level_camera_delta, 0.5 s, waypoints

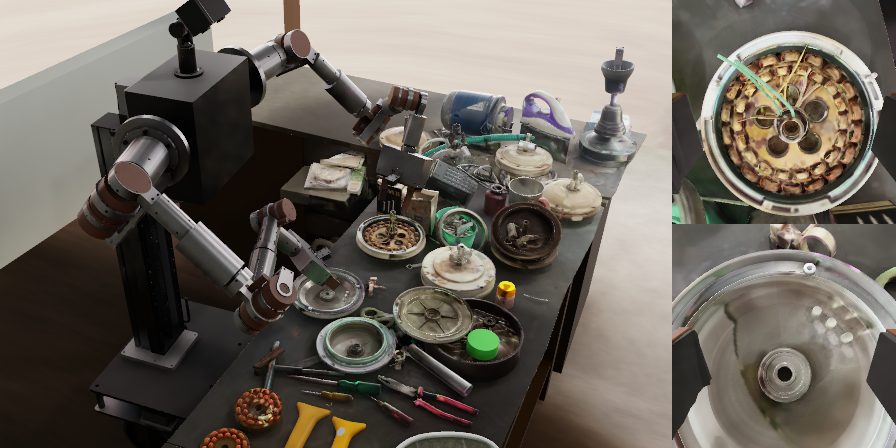R -22 1226 1551, 56 78 27, 43 0 -90, 72. L 164 1142 1785, -25 91 -33, -76 2 65, 72. Camera 1313, 0 56 83, 100 0 0

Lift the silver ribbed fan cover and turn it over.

R500500500500500500499 L546521348502443510500
